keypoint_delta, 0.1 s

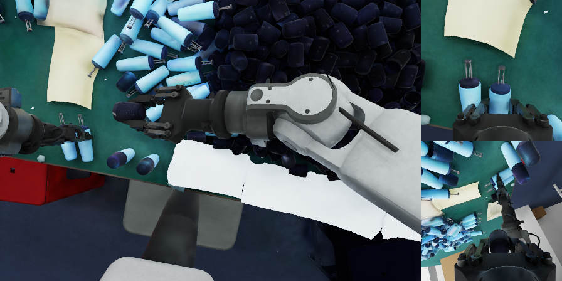R -143 467 -5, -91 41 2, -18 -35 -92, 35. L -334 701 -75, 16 97 -18, 98 -14 15, 34. Camera 721, 1 99 -12, 100 -1 0

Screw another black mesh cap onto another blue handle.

R500500500494488467506512532 L503474501466506498532497511
